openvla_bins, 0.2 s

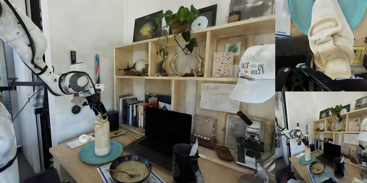R -226 159 825, 24 89 39, -71 -11 69, 88. Camera 498, 1 -99 -12

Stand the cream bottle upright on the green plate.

122 106 118 128 128 128 255
